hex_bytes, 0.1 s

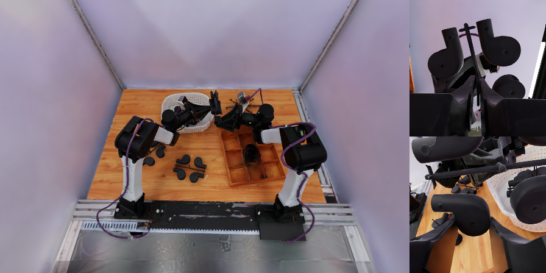R 59 673 475, -99 -5 16, 13 37 92, 40. L 6 642 533, 83 -22 52, -29 -96 6, 4. Camera 853, -2 86 51, 100 2 0

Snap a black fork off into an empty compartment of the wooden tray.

8067FC7FE800800800FFF8228087F7800800800FFF
